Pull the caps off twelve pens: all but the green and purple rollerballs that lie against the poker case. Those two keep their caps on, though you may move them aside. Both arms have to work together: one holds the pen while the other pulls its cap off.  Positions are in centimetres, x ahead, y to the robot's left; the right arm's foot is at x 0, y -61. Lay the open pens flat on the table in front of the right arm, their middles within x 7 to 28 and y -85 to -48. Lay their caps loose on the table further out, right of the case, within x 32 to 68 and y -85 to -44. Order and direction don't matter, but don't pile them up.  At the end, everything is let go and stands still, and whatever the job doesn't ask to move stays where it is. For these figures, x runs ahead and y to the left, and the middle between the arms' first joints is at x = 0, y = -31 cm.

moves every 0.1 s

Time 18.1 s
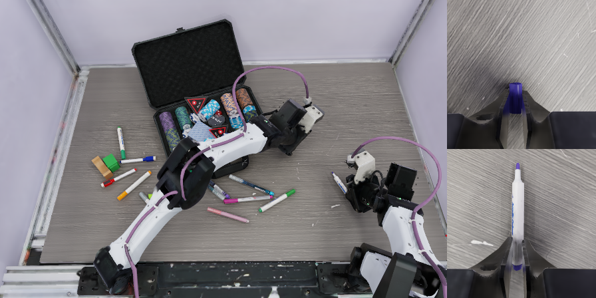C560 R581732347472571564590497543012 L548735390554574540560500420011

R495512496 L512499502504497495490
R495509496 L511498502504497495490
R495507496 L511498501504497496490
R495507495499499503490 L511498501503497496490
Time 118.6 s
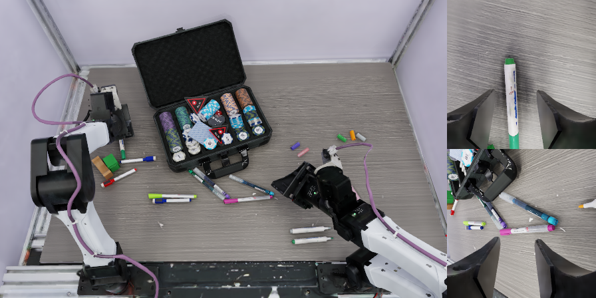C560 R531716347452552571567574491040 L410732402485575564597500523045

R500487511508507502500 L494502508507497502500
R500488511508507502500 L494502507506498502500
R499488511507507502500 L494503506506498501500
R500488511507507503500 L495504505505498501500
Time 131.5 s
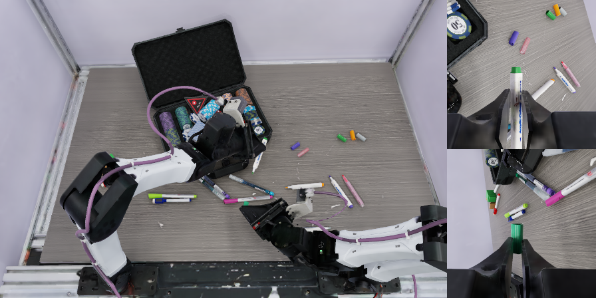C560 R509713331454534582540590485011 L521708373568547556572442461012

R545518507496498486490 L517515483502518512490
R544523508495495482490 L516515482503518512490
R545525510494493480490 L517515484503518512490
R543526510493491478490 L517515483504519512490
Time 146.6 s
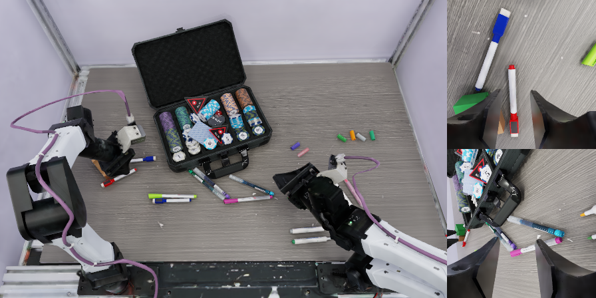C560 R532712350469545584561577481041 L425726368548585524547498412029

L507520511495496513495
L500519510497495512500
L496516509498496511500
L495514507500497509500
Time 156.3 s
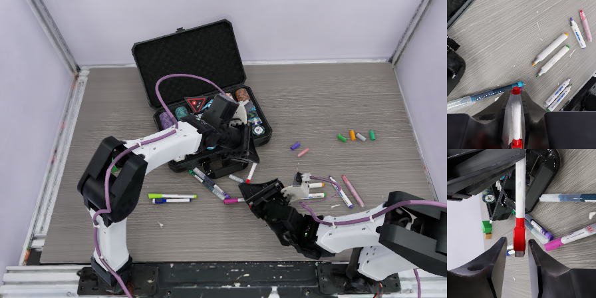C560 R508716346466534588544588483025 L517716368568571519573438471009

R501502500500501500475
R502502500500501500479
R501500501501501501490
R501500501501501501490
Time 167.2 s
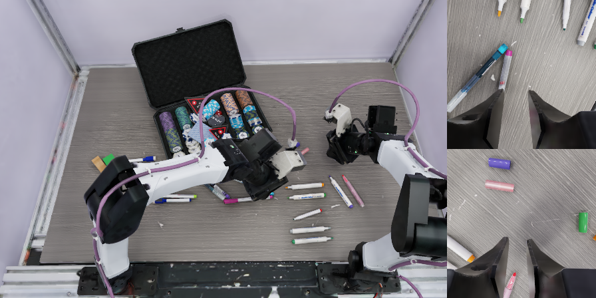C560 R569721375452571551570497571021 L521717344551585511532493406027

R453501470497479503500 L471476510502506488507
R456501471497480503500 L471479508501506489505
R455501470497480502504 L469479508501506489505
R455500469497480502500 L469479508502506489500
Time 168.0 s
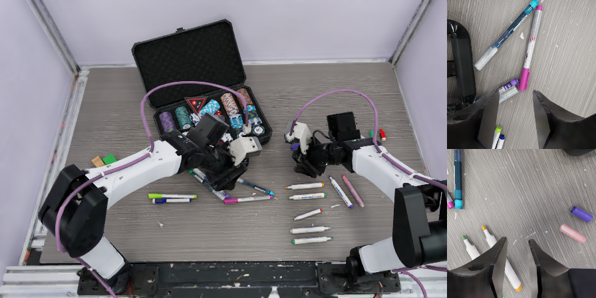C560 R543722364436571529538496592024 L498713351560579510531489405037

R458500470496481502500 L467484503500507491505
R459501470496481502500 L466485500500508492505
R460501471496481502500 L467487497499508493500
R460501472496481501500 L468488495499508493500
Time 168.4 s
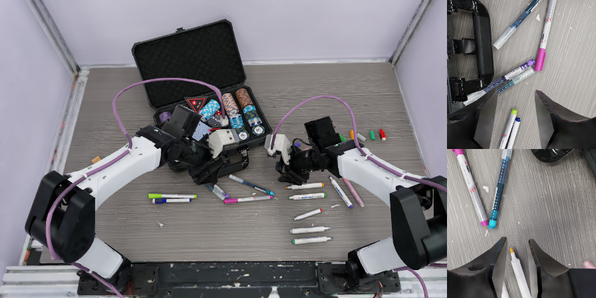C560 R531723356432571516520497598024 L488712355564576511530488405041

R462500475496482501500 L472488493498508493500
R464497479497483502500 L475489492498508493500
R475495486497488502500 L485489491498507494500
R479495487497490502500 L488489490499507494500
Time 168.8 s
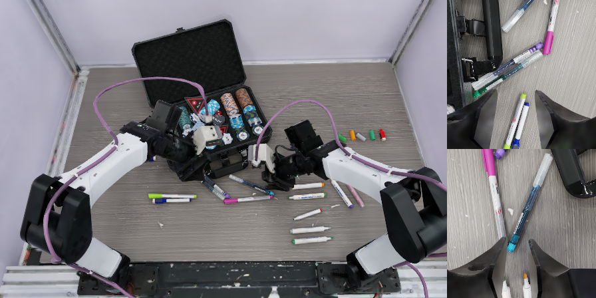C560 R522724351430572505505497600024 L480711356566574509527487405041

R481496488497491501500 L490489489499506495500
R480496486497491501500 L488489491499505495500
R481496486497491501500 L489489492499504495500
R485496488497493501500 L492489491498505495500
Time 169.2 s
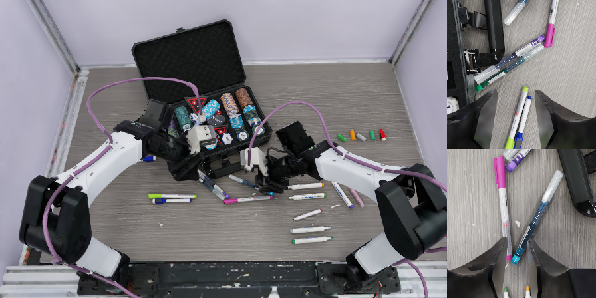C560 R517724349430572501498497600024 L476711356567574508526486404041

R487495490497494501500 L493489491498505495500
R487496490496494501500 L494489491499504494500
R487496490496494501500 L494488493499504494500
R487496489496494501500 L494488493499504494500
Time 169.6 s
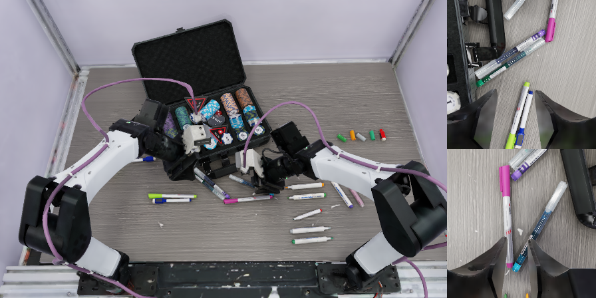C560 R514724348430572498494497600024 L474711356568573507525486404041

R489496490496494501500 L496488492499504495500
R492495491497496501500 L499488492499504495500
R494495493497497501500 L501488492499503495500
R496495492497497501500 L502488493499503495500
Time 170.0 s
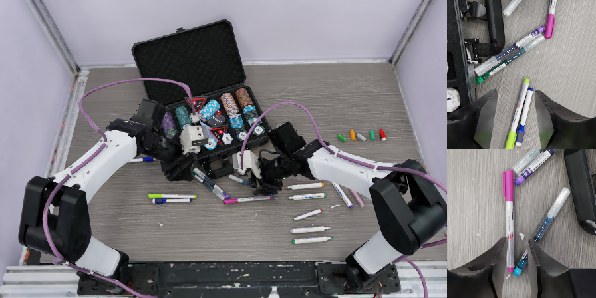C560 R513724348431572496492497600024 L473711356568573506524485404041

R496495493497497501500 L502488493499503495500
R496495493497497501500 L502488493499503495500
R496496494497498501500 L502488495500502496500
R497497495497499501500 L502489497501502497500
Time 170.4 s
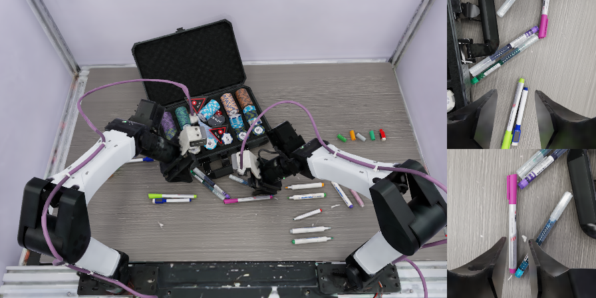C560 R512723346430571494490498599024 L473710354570572504522483404041

R499499497 L502491500501501498500
L501495502
L501498503
L500501502
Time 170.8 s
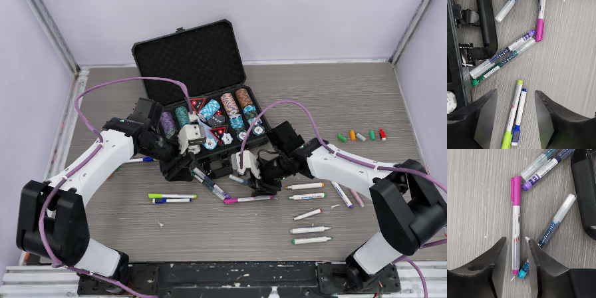C560 R512723346430571492489500599024 L473708354571570503521483404041

L500502501
L500502501
L500502501
L500502501
L500502501
L500502501
L500502501
hold
L500502501
R501510500 L500502501
R502518499
R503519498
R505523496
R504522496
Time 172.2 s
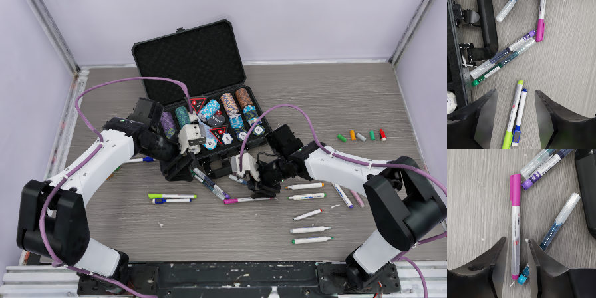C560 R512727346430571492489500599024 L473708354571570503521483404041

R504522497
R504520497
R504518497
R503515497
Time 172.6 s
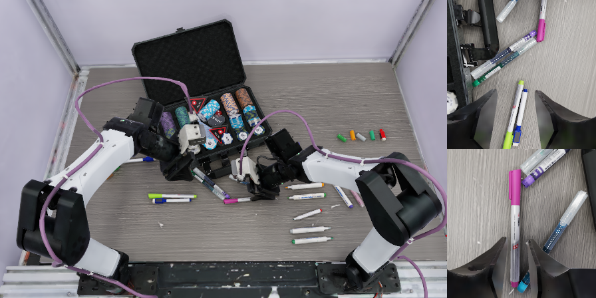C560 R512731346430571492489500599024 L473708354571570504521484404041

R503514497
R504514497
R504515496
R505513495
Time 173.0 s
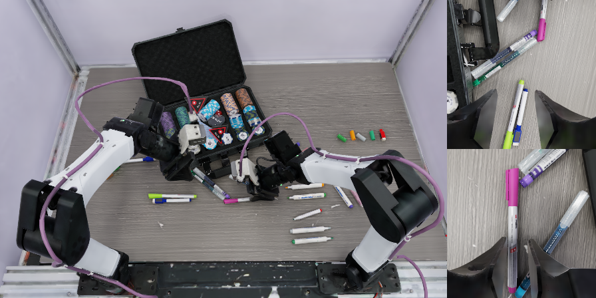C560 R511733346429571493489500599024 L473708355571570504521484404041

R505511495
R505508496
R504507495
R505507495
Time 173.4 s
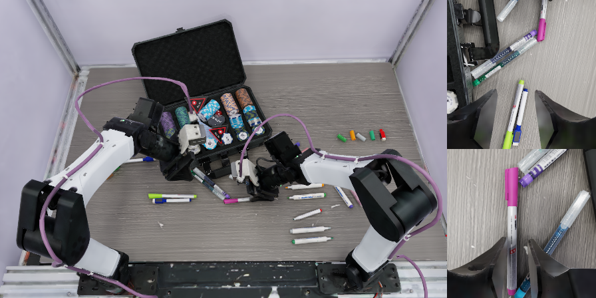C560 R511734346429570493489499599024 L473708355571570504522484404041

R505507494
R505506495
R503504497
R502502499
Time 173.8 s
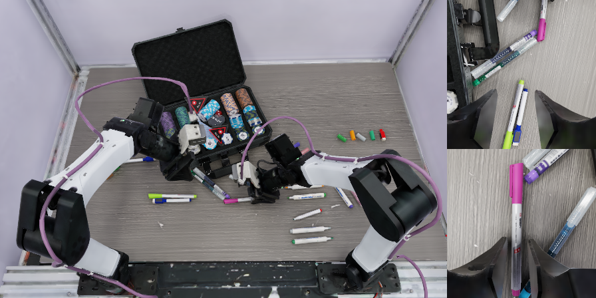C560 R512735345429570492489500599024 L473708355571570504522484404041

R502502499
R502502498
R502502498
R502502498
R502502498
R502502498
R502502499
R502502499
R502502499
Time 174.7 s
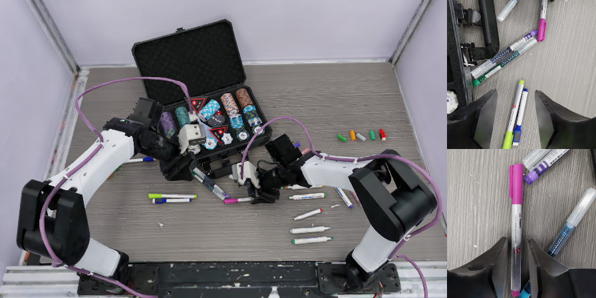C560 R512735345429570493489500599024 L473708355571570504522484404041

R502502498500501499475
R502502498500501499475
R502502499500501499485
R503502500499501498492
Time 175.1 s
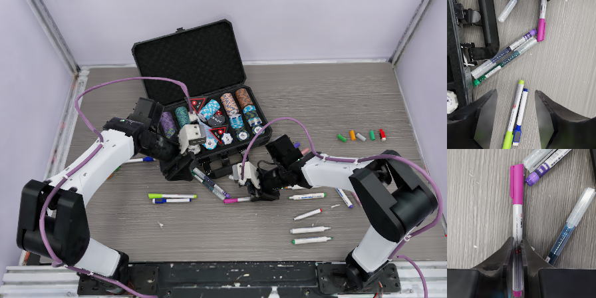C560 R512735345429570493489499599009 L473708355571570504522484404041

R503502500499501498492
R503502499499501498492
R502488499
R503475499
R501460502503501499492
R496446508507502501491
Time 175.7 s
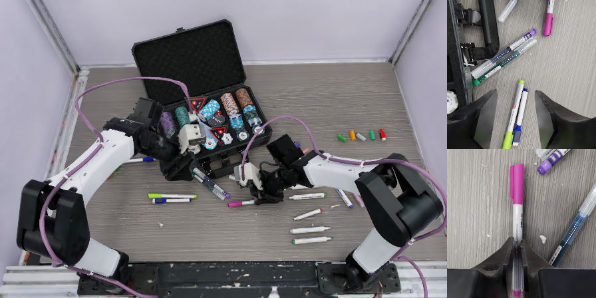C560 R515733342433574491490503599009 L473708355571570504522484404041

R489444514511501505491
R484449519517502507491
R482460519522502507491
R480467520526503507491
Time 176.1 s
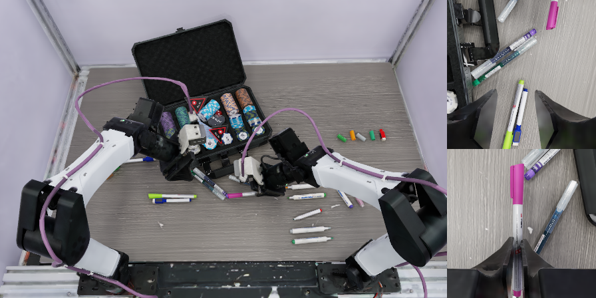C560 R515723344433574501492492599009 L473708354571570504522484404041

R479471523529503508491
R479472526530504508492 L508501500500504499506
R478470529531504509492 L517503501499507499506
R478469529529504510492 L529505502498512499510
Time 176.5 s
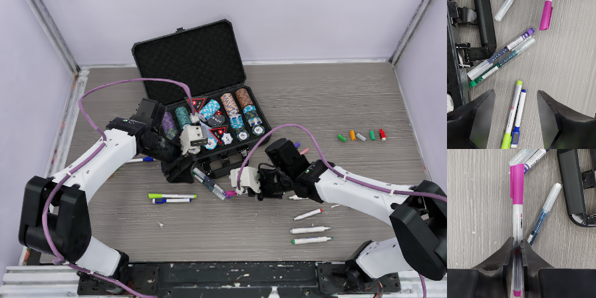C560 R514723345434574515493475597009 L474710354570571502521482404046

R478467528526503510491 L539502504499515498506
R479467525521503510492 L532494507502513497500
R480467521516501510492 L529494505503511496500
R482469517513500510491 L525495503502509496500
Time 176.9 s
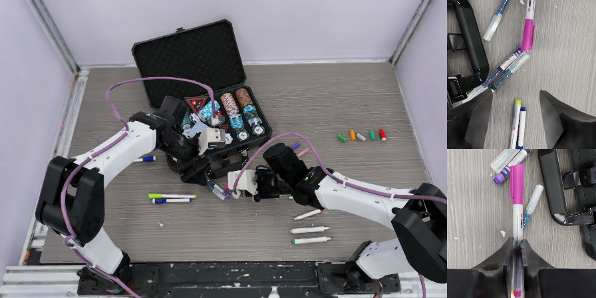C560 R512722349435571527496461592009 L483714354569572491509478403052

R483471514511499510491 L526496502502509496500
R483472513510499510491 L525498502502508496500
R483472512510498510492 L522497502503506495500
R484474510509498509491 L518496505504504495500
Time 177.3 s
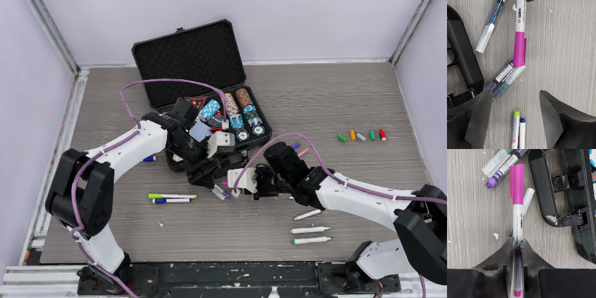C560 R511719351433568530498457590009 L488716353568572486504477403052

R486480508507498507491 L517495506504502495500
R490487506504499505491 L515495505503502495500
R493492504502499503492 L514497503502501496500
R496495503 L513499502501501496500
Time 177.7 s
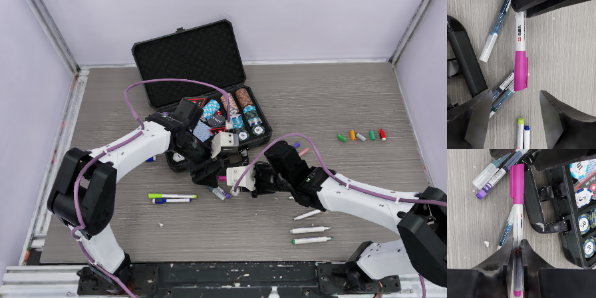C560 R509716352430563533499453588009 L491717354569571487503479402052

R497497502 L513500501501501497500
R498497501 L510500500
R498498501 L508500500
L505499500
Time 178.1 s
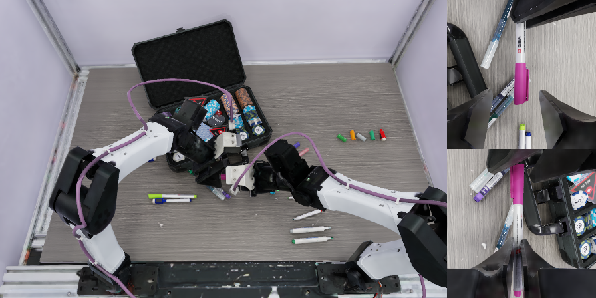C560 R508715353429562533499452588009 L493717354569571487502480402052

L504499500
R501503499 L504499499
R502503499 L504499499
R502503499 L503499499
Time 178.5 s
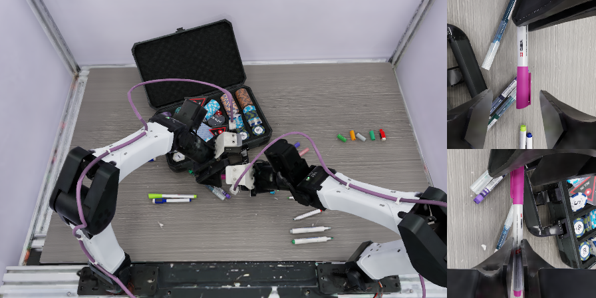C560 R508714352428562533499453588009 L493717354570571487502481402052

R502503500 L503499499
R502503500 L502499499
R502503499 L502498498
R501502499 L501498499
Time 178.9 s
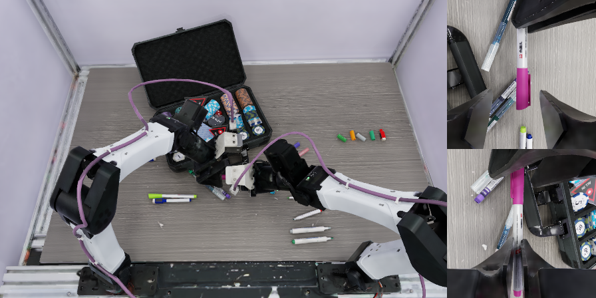C560 R508715352429562532499453588009 L494717354570570487502480402052

R501502499
hold
hold
hold
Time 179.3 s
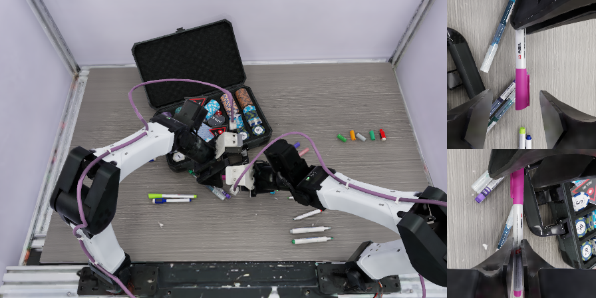C560 R508715352429562532499453588009 L494717354570570487501480402052

L500499498500500500486
L500499496500500500486
L500499495500500500476
L500498495500500500485
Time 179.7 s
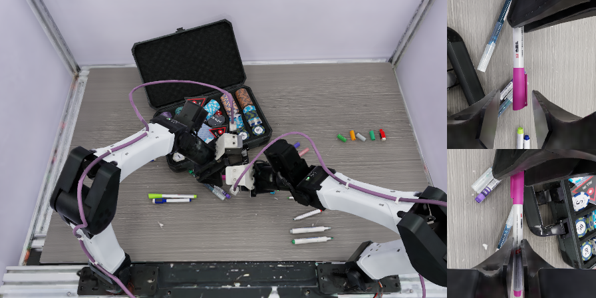C560 R508715352429562532499453588009 L494718353570570486501479402030

L500496497501500499466
L501494499502500499475
L500494500502500499485
L500494501502499499487
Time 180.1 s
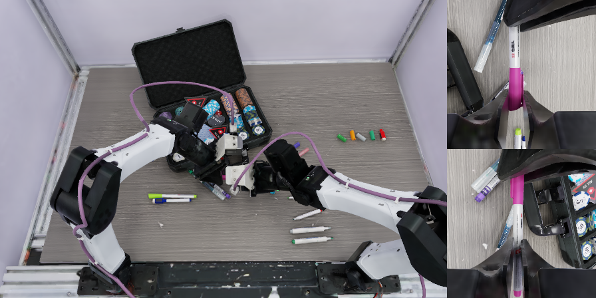C560 R508715352429563532499453588009 L494718352570570485501478402014

L500494501502499499487
L500494501502499499488
R504503500500502499492 L497496501502499501490
R508506502500503497492 L494498501501499503490
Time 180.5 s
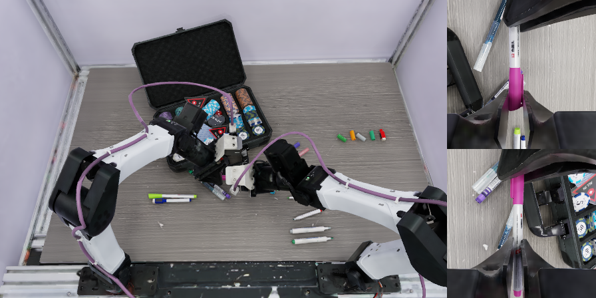C560 R508715352428562532499453588009 L494718352570570485502478402013

R513509502499505495492 L489501501500498504490
R517513502498506493492 L485504500499498505490
R519515501498506492492 L477506499499497507490
R522518501497507491492 L469507497498497508490
R525520501497508489492 L460509497497497509490
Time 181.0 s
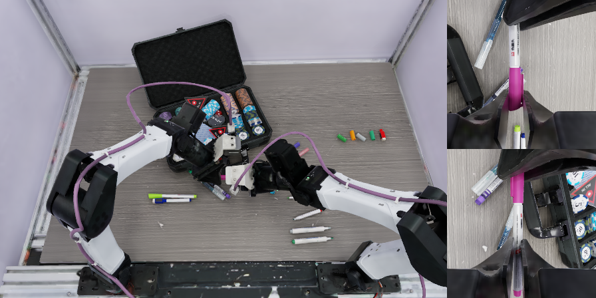C560 R507714352427561532499453588009 L493717352570570487502480402013

R529522501497509488492 L454511498497496510490
R533526500495510486492 L450515496496496512490
R536529499494511484492 L447518494495496515490
R540522498495510489491 L480512499498497510490
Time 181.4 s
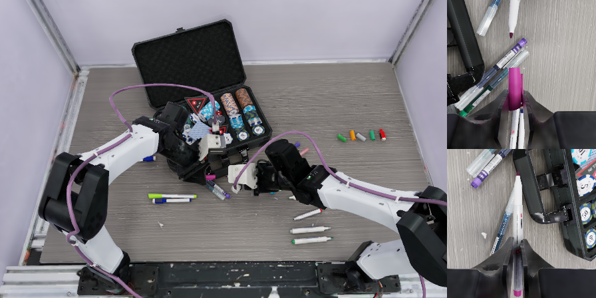C560 R512717354434567535501454589009 L482719353568573489508477403013

R546515497496509493492 L509509504501496506490
R540511497497507496491 L514508504501497505490
R539504496497509498491 L525507510503494503490
R534502494496509500491 L529508516503491503490
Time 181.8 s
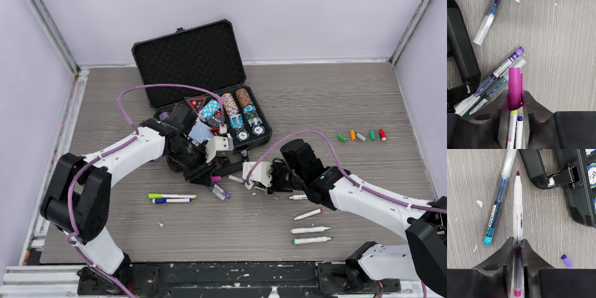C560 R524720355441571540508456590009 L487719352566574490510478403013

R540505491494512501491 L538509522504489502490
R534507492494510501491 L531510520503490503490
R531507491493511502491 L534508525504489502490
R528508490491512503491 L536505529506488501490
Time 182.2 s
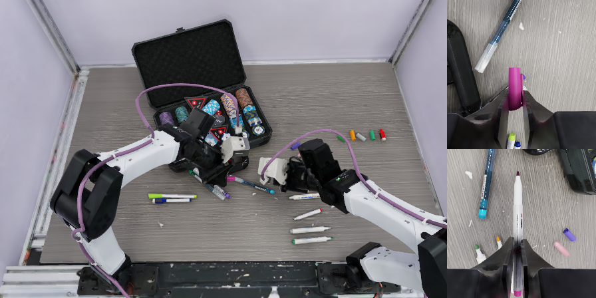C560 R534719355445571544517458589009 L496721352566575493514479403013

R532509489490514504491 L543503532507487501490
R527507490491513503491 L536504528507489501490
R529507489491514504491 L537504528506488501490
R532509488490516505491 L537504530507487501490
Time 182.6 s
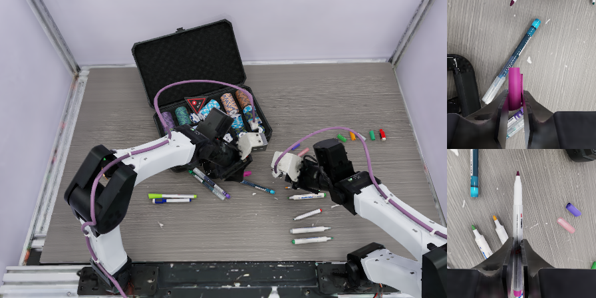C560 R544720355450572548531463588009 L508721357567574502522482404013

R532509487490515506491 L536504529507488501490
R536509488490517506491 L540504528507488501490
R534509487490517507491 L541504528507488501490
R526510487491514506491 L533504528507489501490
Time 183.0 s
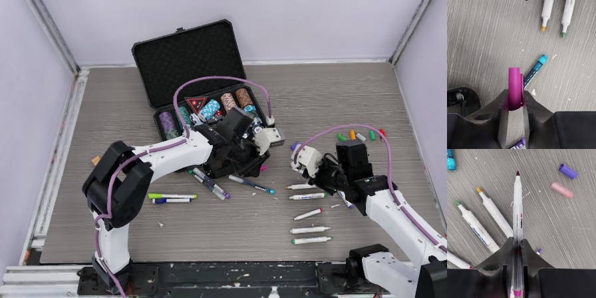C560 R555720355455572553546469583009 L518721360567574508528485405013

R528510487491515507491 L535504528507488501490
R529509487491515508491 L536505528507487501490
R524509488492513508491 L533504527507489500490
R527509488493515508491 L537504527507489500490
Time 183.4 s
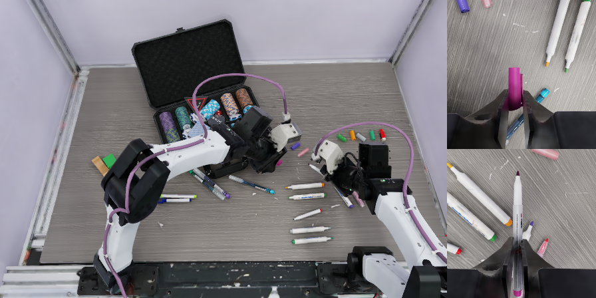C560 R567721354462573557564475573009 L530722364566573516535488407013

R526509487493514509491 L537505527507488501490
R521508487493512509491 L532503527507488501490
R525507489494514509491 L534505525507488501490
R524507490494513510491 L534508524507488502490
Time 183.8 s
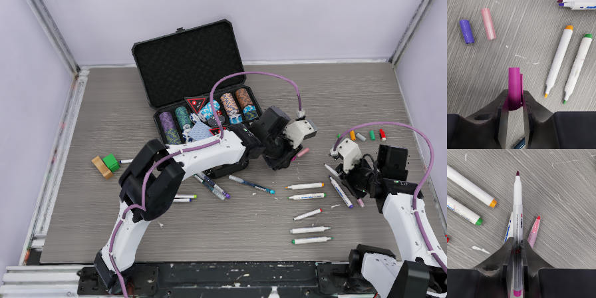C560 R577722353467572561576482563009 L541721368566572523541492409013

R519507491495511509491 L530507524506489502490
R525507492495513509491 L531511523506488503490
R527504493497514510491 L530515521505488504490
R531505495498516511491 L530520523505487504490
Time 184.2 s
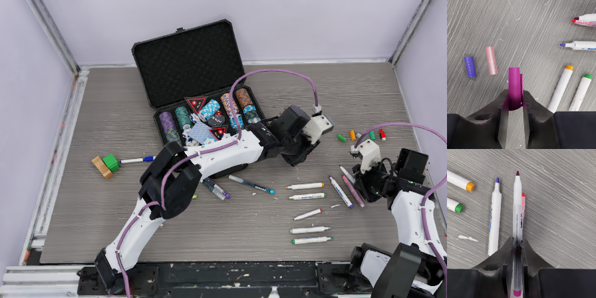C560 R587724351473573563587491548009 L553721373565569530546495411013

R532506496499516510491 L525526520504488504490
R519503500501509507491 L512526515503490505490
R511505504503504505491 L503525513503492505490
R506508507504502503491 L499521513503493504490
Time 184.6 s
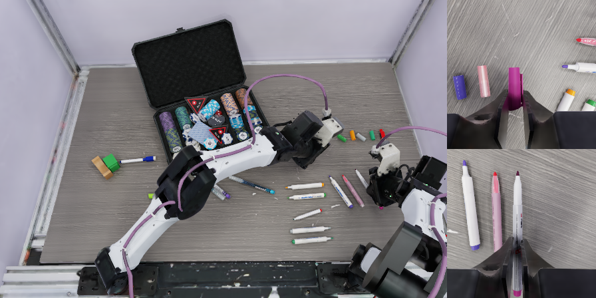C560 R595728349476573564593499536009 L559727374562571533550496414013

R505512506503501503491 L499518513503494502490
R503514503502501502491 L500518512503495502490
R500512500502501502491 L501517512504495502490
R497510500 L501517512504495501490
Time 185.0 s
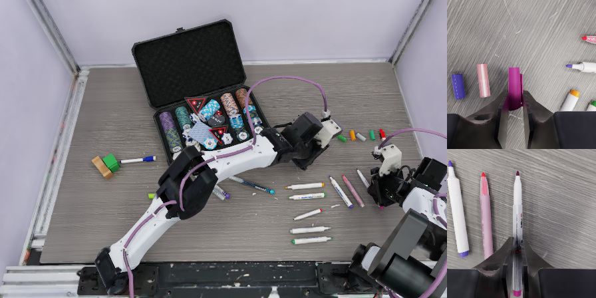C560 R597731350477572565594499534009 L558730374561571534551497414013

R497509500 L501516512504495501490
R496511499 L501516512504496501490
R495512499 L500519511504496501490
R495512498 L499521511503496502490
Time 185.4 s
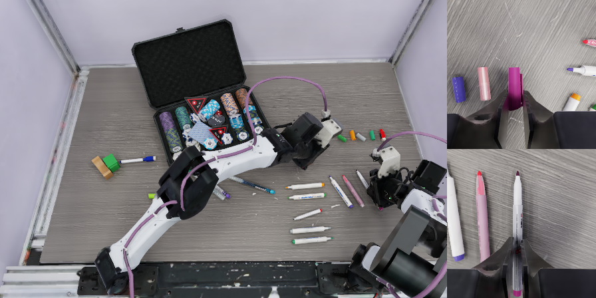C560 R597733351478572566594498534009 L559730375562570534551497414013

R496509499 L498521510503496502490
R496506499 L498520510503496503490
R495504498 L498517510503496502490
R495503497 L498516510503496502490
